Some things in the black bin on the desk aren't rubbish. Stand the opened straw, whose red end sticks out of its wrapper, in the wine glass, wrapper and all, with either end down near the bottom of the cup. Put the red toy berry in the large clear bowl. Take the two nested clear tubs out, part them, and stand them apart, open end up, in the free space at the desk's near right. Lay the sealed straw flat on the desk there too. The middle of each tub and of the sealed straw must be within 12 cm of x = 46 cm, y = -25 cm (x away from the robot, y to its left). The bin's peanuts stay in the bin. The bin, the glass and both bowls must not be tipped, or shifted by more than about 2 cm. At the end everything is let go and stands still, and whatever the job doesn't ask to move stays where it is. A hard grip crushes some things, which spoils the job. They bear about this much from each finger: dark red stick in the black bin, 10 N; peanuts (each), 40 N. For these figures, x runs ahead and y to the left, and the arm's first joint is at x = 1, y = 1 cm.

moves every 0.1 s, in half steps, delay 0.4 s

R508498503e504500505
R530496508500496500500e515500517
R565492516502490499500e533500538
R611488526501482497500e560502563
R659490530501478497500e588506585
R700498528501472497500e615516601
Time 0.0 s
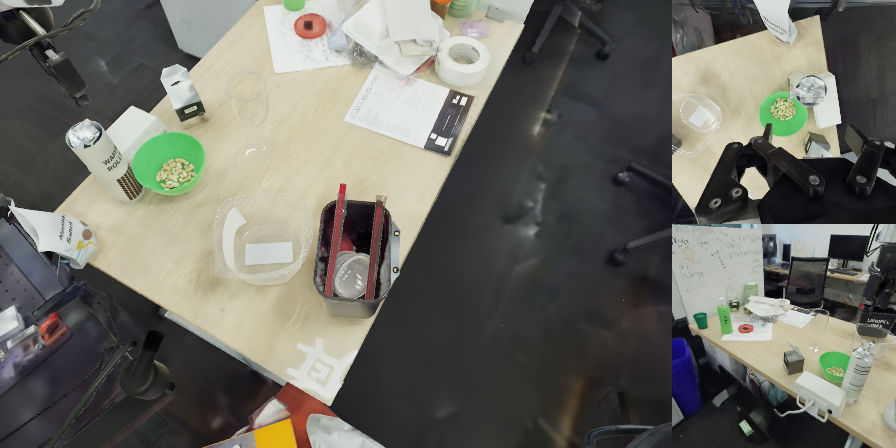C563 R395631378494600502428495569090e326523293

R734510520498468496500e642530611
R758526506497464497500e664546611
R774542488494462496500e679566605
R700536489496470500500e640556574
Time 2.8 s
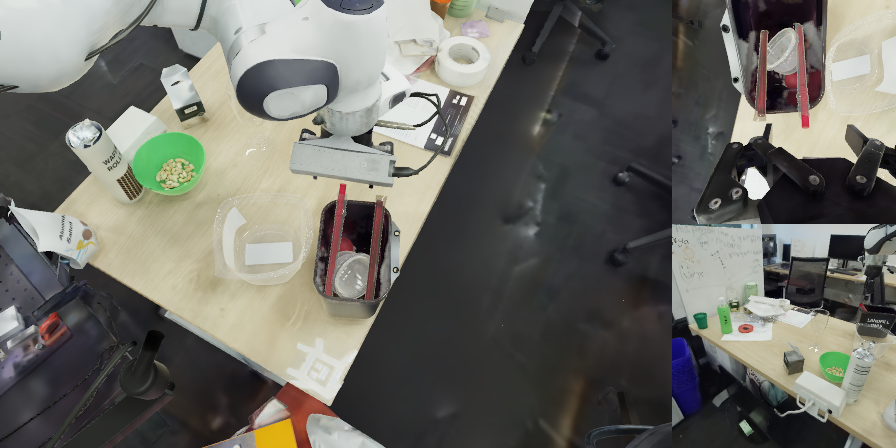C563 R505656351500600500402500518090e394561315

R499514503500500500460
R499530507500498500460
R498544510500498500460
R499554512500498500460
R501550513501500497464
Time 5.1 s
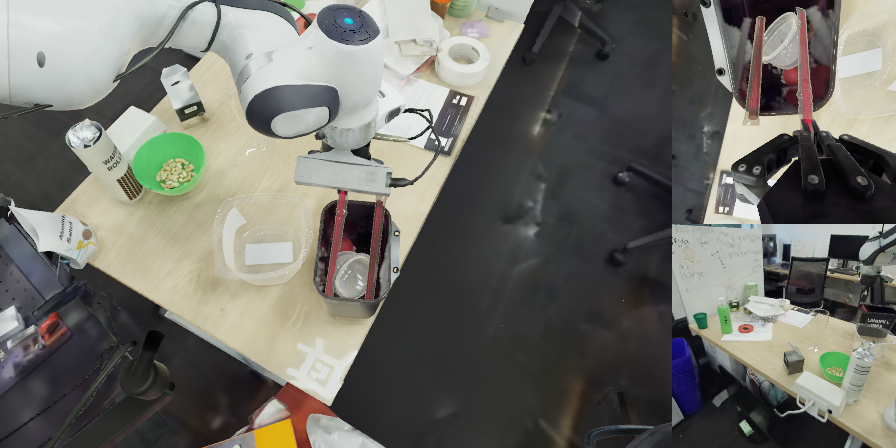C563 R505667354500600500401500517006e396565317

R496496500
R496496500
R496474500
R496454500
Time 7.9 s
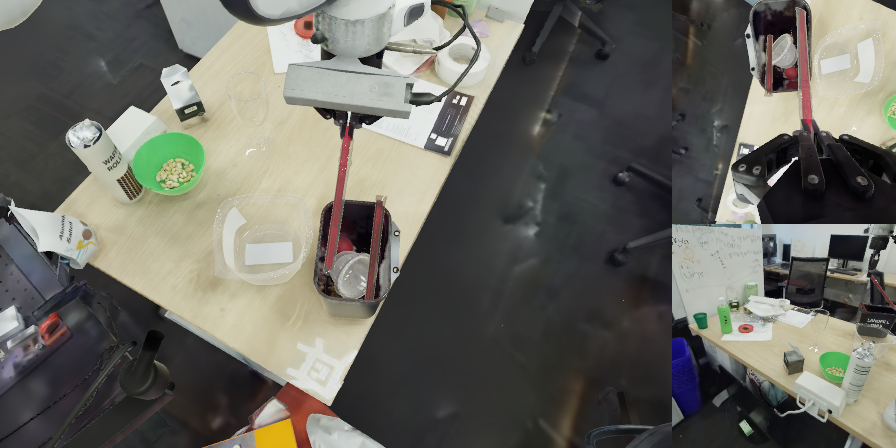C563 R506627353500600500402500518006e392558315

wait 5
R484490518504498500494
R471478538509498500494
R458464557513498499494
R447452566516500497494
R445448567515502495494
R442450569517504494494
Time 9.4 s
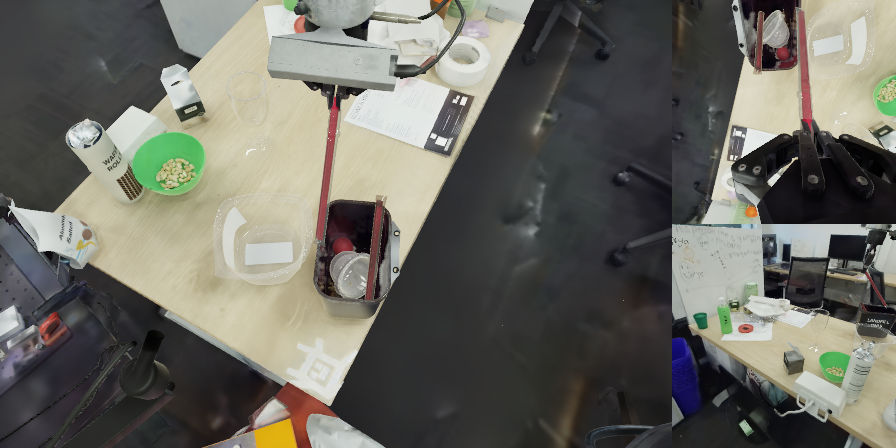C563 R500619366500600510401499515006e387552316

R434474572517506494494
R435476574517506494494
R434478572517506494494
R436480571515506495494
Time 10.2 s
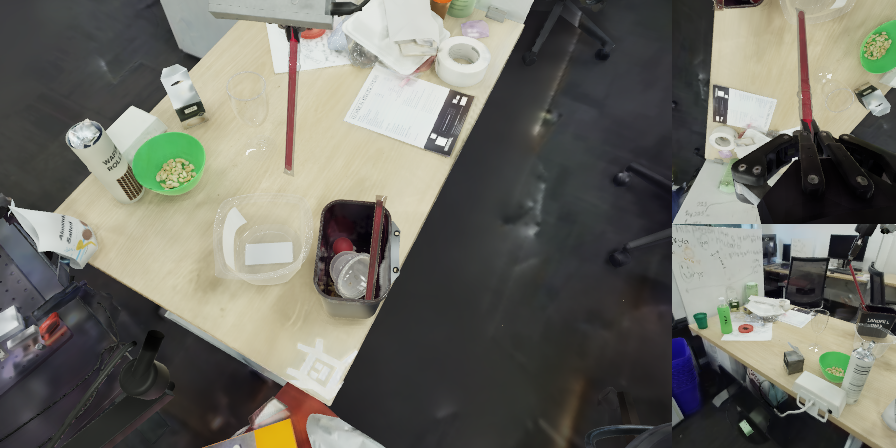C563 R484611390503596528401499515006e375541316

R436480571517508494494
R438480571517506494494
R439480568517506494494
R443482562515506495494
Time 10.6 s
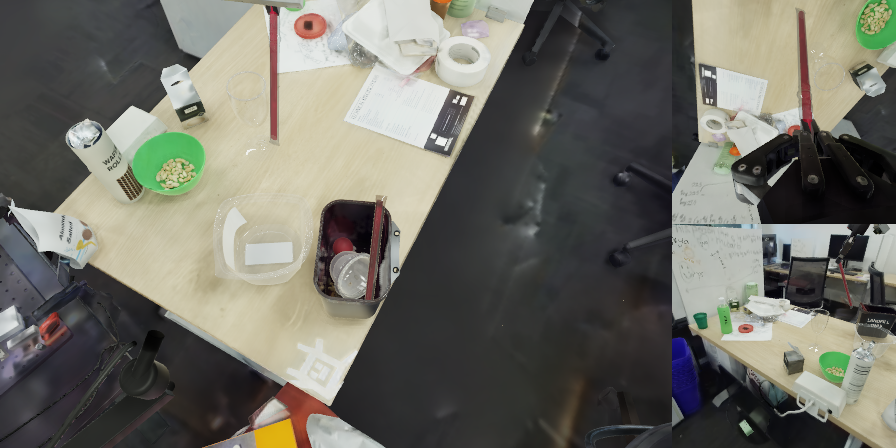C563 R475608404505593537401499515006e370538316

R449484552514506496494
R458486542512508497494
R470488525507508497494
R476490520505506497494
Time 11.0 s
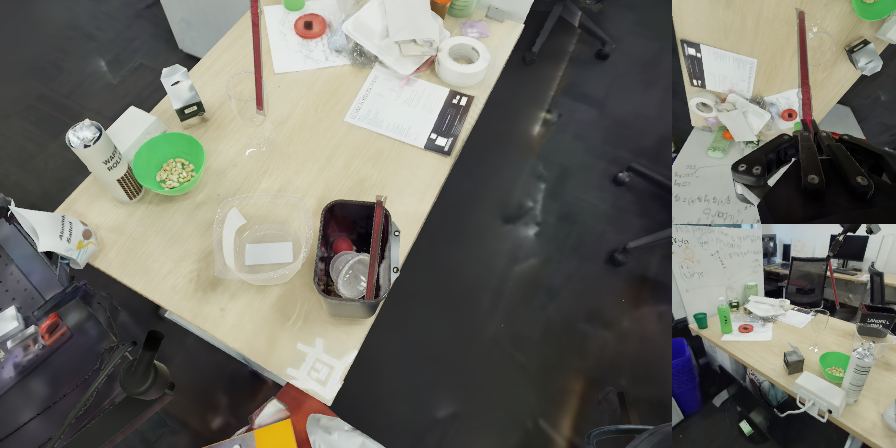C563 R468606415506589545401499515006e366536317

R479490516505506497494
R482490517505506497494
R482490517505506497494
R483490515505506497494
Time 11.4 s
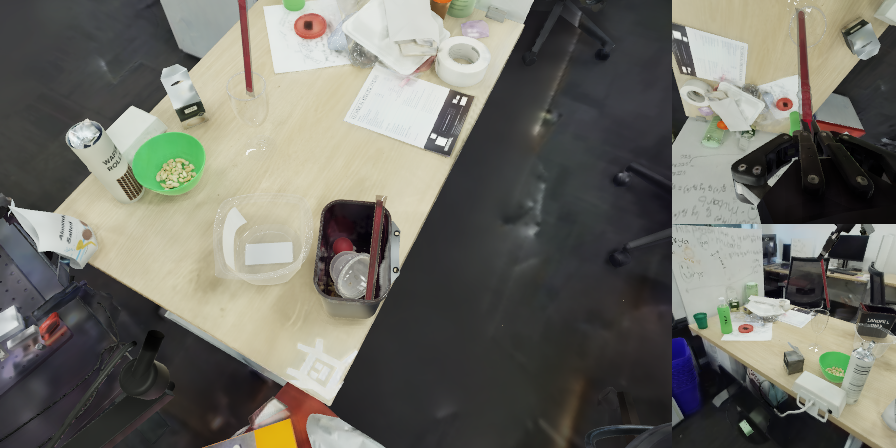C563 R463605421507587548401499515006e364535317

R483490515505506497494
R482490513505506497494
R483490510505506496494
R487490506503506497494
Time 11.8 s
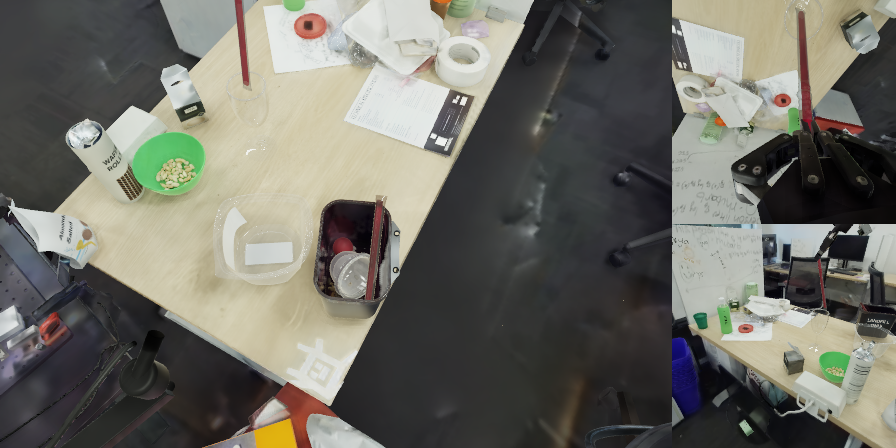C563 R461604424507586551401499515006e363534317

R489492501501506497494
R492492497501506497494
R494494496501506497494
R494494496501506497494
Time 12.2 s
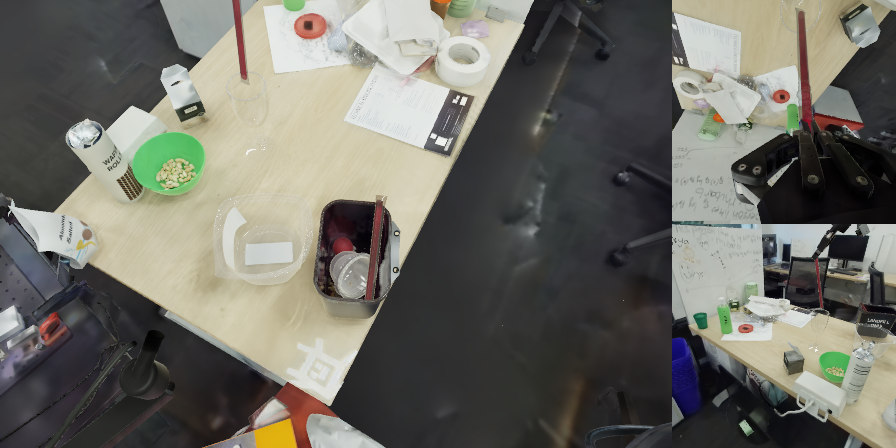C563 R460604426507585552401499515006e363534317

R494494496502506499494
R492494497
R493496499
R497498499
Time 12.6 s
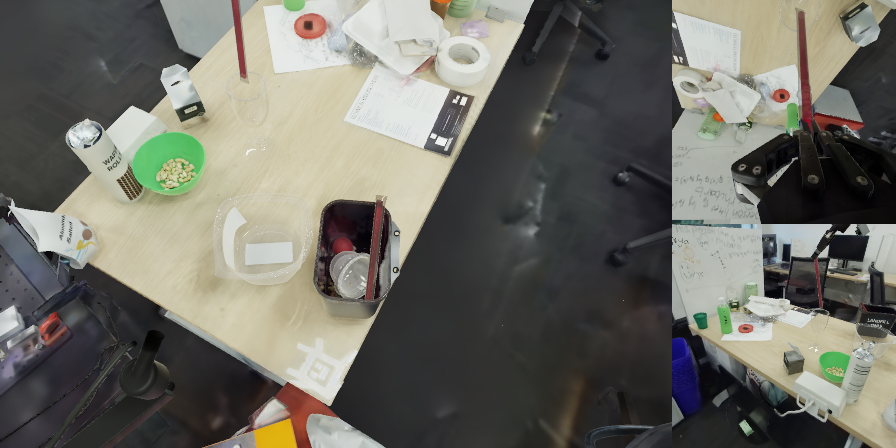C563 R460603426508585552401499516006e362534317

R500500500
hold
hold
hold
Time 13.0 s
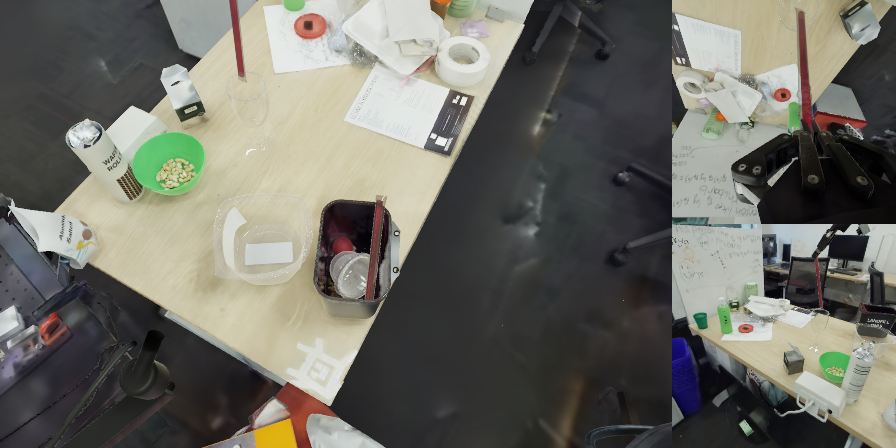C563 R459603426509585553402500518006e361533317

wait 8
R505522496
R507544490
R507574490
R506594493
R504592494
R501592497
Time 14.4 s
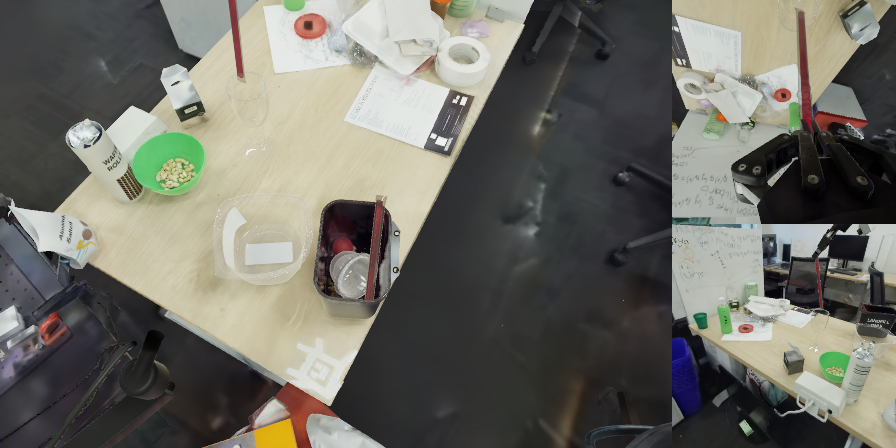C563 R459604425509585553402499519006e361533317

R500584500
R496568502
R495558504
R494548505
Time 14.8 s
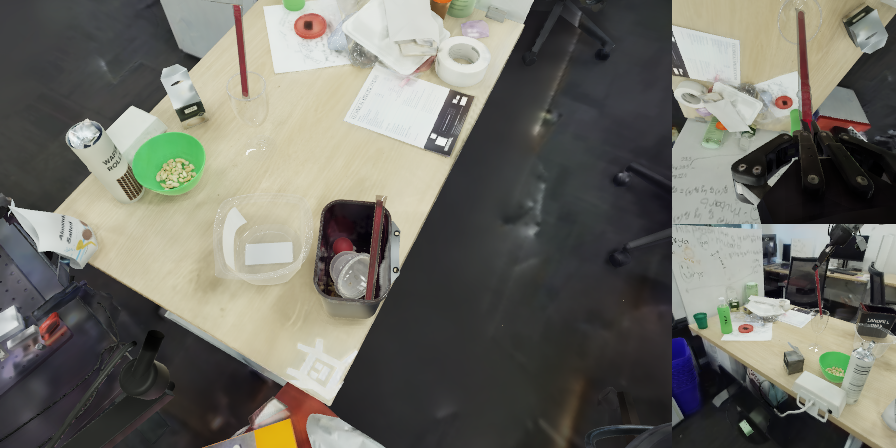C563 R460618424509585552402498520006e364535318

R494542505
R495534504
R495528504
R495522504
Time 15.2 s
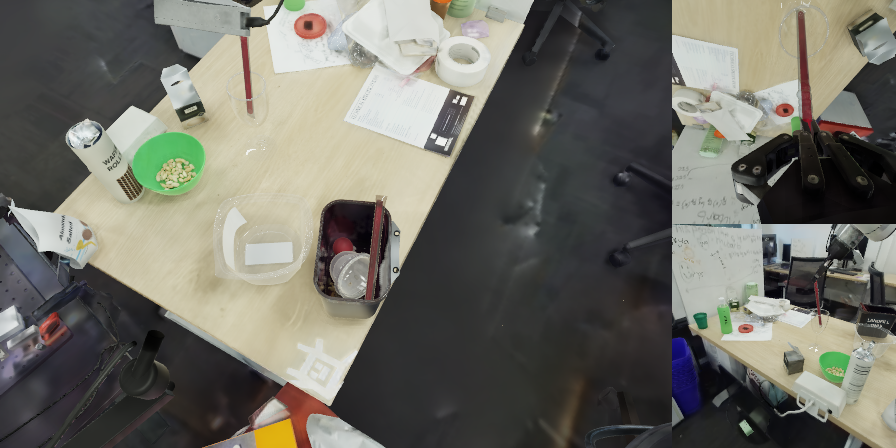C563 R460628424509585552402498520006e366537320

R495520504
R495520504
R495516504
R495516504
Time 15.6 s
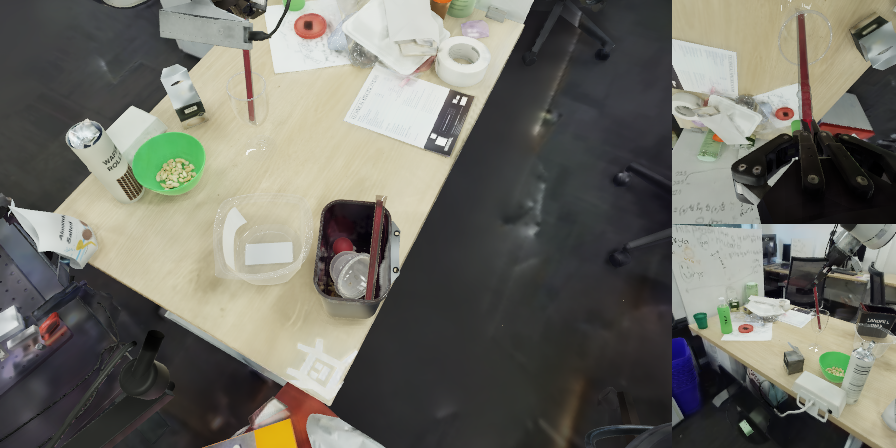C563 R460632424509585552402498520006e368538320

R495514504
R495510504
R495508504
R495504504
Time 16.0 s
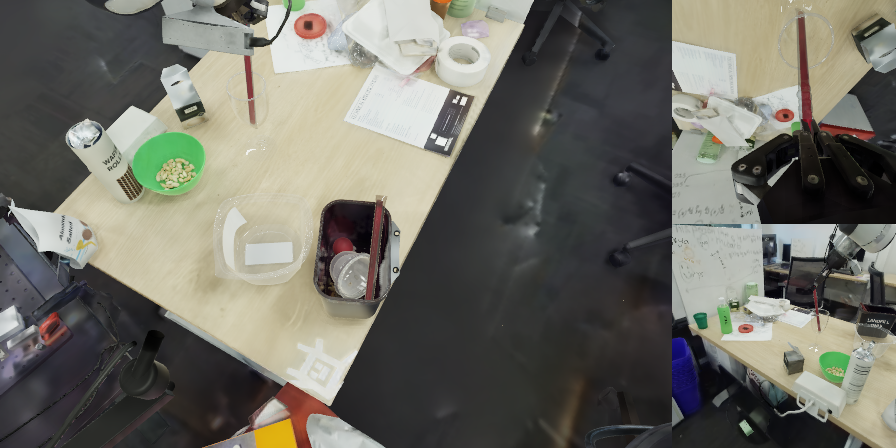C563 R460635424509585552402499520006e368539321

R495502504
R495502504
R495502504
R496502502499496498523
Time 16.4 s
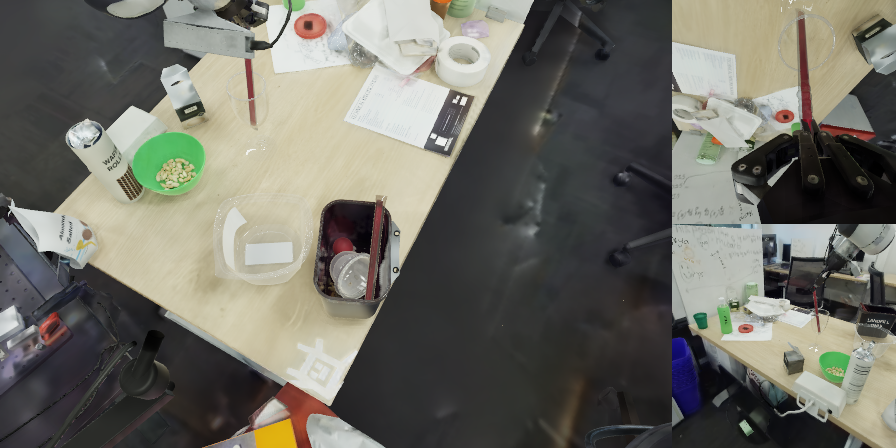C563 R460636424509585552402499520006e369539321

R498502501500498500523
R501500497500498500523
R501500497500500500512
hold
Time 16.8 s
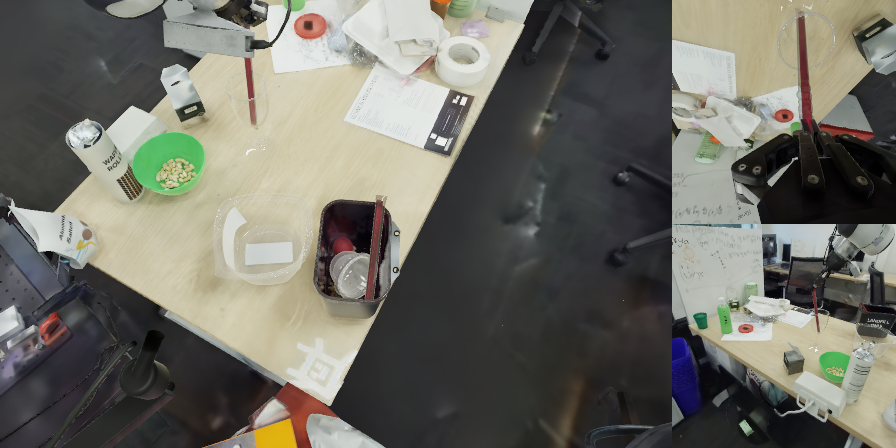C563 R459636425509585552402499518012e369539321

hold
hold
hold
hold
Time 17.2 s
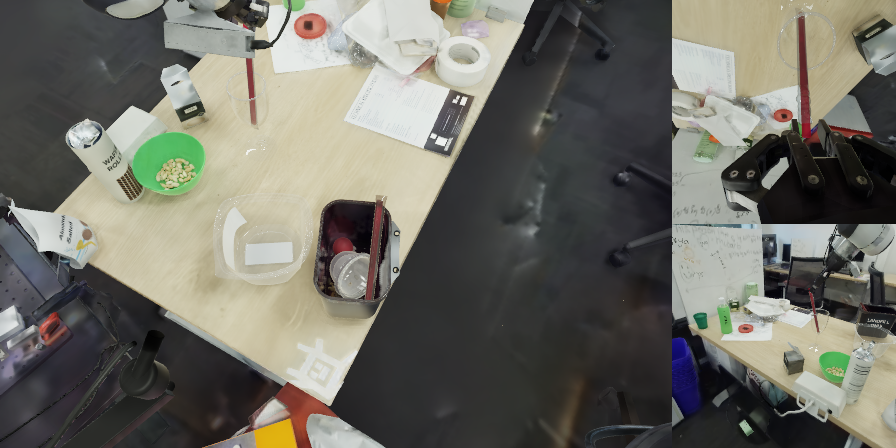C563 R460636424509585553402499518030e369539321

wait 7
R502480481
R503460463498500501500
R519458441494498501500
R529462420488496503500
R537472408484494503500
R547488410484494503500
R554500418482494504500
R560510424482492504500
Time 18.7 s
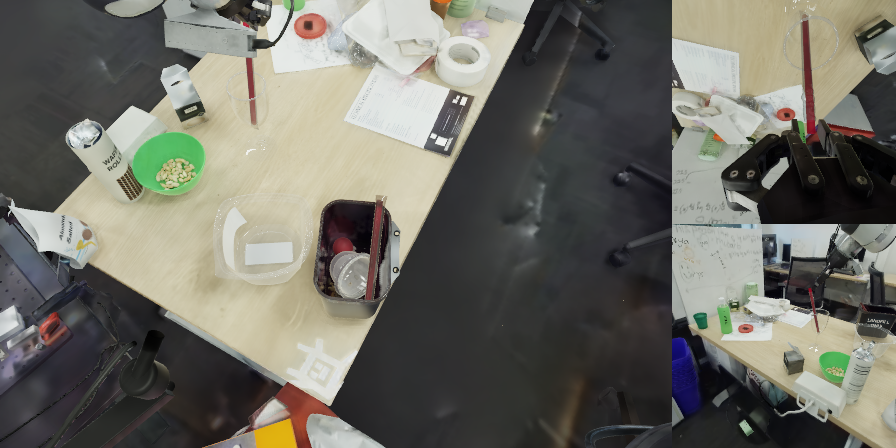C563 R463632418510586551402500519030e368538318

R547508450486492504500
R551514454486492504500
R557518452486492504500
R568522442484492503500
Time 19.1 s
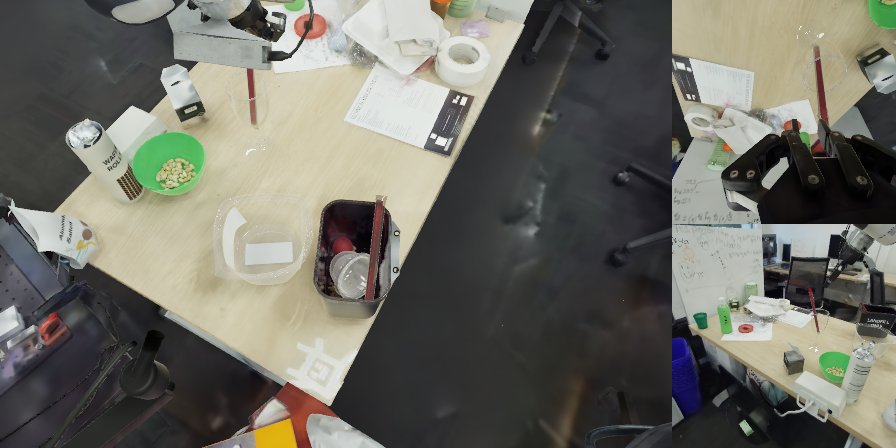C563 R470632406509589544402501518030e369537316

R558516453488494503500
R561516452486494504500
R562518447486492504500
R569518439484492503500
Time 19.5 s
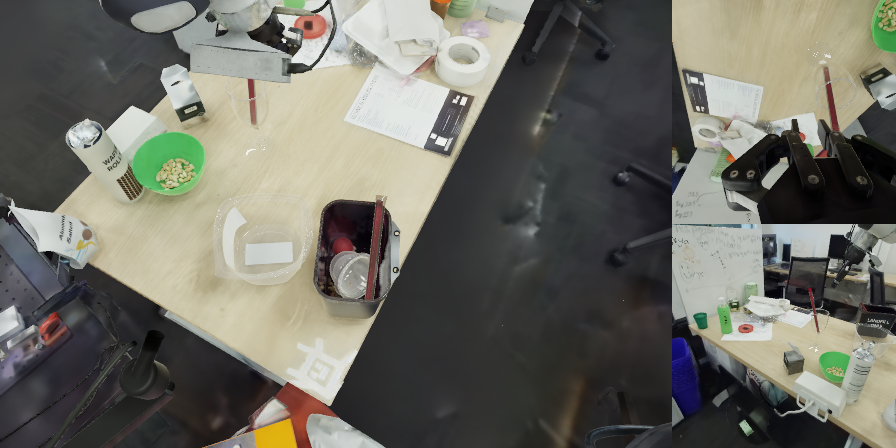C563 R477635396507592538401501517030e373540315

R558514453486492504500
R559516451486492504500
R562518449485492505500
R571520439482492504500
